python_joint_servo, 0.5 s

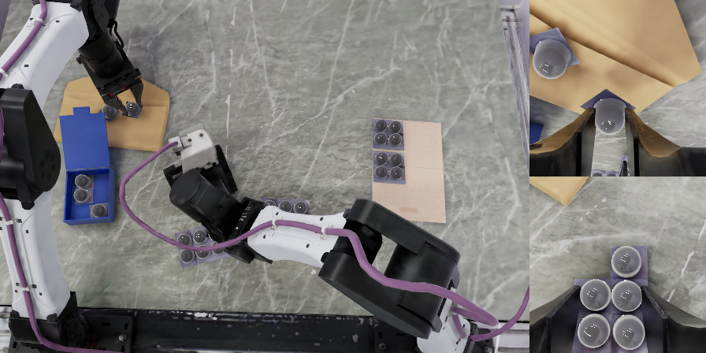R joints 64 121 65 19 29 19, 292 115 32, 75 41 -51, 48 -88 0, 50. L joints -4 133 112 -68 -1 -37, 426 256 54, 3 1 -100, 54 -84 1, 23. Camera 15 -10 833, 33 0 -94, 3 -100 1
right.servo_j([1.110, 2.105, 1.133, 0.335, 0.507, 0.337])
right.gripper.move(0.050)
left.servo_j([-0.069, 2.318, 1.960, -1.195, -0.024, -0.652])
left.gripper.move(0.023)

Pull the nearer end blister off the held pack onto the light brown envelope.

right.servo_j([1.110, 2.105, 1.132, 0.335, 0.507, 0.337])
right.gripper.move(0.045)
left.servo_j([-0.060, 2.332, 1.904, -1.117, -0.049, -0.624])
left.gripper.move(0.016)
